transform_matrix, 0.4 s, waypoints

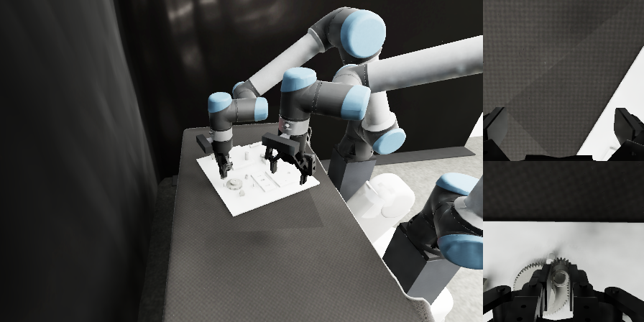R 621 -112 71, 0 0 -100, 32 -95 0, 14. L 449 119 207, 0 0 -100, 71 -70 0, 85. Camera 672 709 696, -12 -81 -57, -99 15 -1
right matrix: 0.949 0.316 0.004 0.621 0.316 -0.949 0.001 -0.112 0.004 0.000 -1.000 0.071; gripper: 0.014
left matrix: 0.703 0.711 -0.005 0.449 0.711 -0.703 0.000 0.119 -0.003 -0.004 -1.000 0.207; gripper: 0.085

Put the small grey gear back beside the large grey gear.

right matrix: 0.949 0.316 0.000 0.606 0.316 -0.949 0.002 -0.195 0.000 -0.002 -1.000 0.069; gripper: 0.000
left matrix: 0.703 0.711 -0.005 0.450 0.711 -0.703 0.000 0.119 -0.003 -0.003 -1.000 0.207
